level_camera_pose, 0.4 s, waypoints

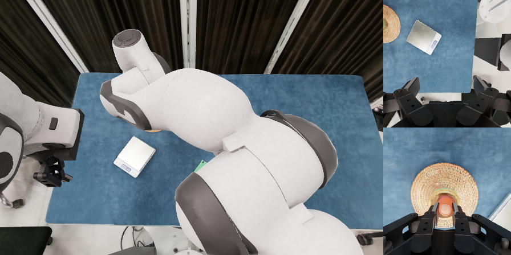R -150 768 409, 1 100 -2, 2 -2 -100, 20. L -280 540 147, 1 100 -4, 0 -4 -100, 85. Camera 851, 0 92 38, 100 0 0
R462692352501600498502498400020 L430635287501600496500496400085

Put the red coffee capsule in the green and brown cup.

R462693353500600499502499400000
